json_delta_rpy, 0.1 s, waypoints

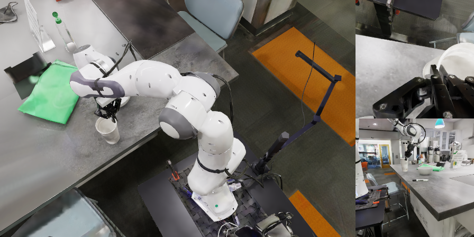R 428 235 165, -44 2 -90, -24 96 14, 6. Camera -211 289 1305, 39 -23 -89, -52 -85 -1

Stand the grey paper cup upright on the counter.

{"arm": {"position": {"x": -2.5, "y": -0.4, "z": -20.6}, "rotation": {"roll": -0.3, "pitch": 0.1, "yaw": -1.2}, "grip": 0.00}}
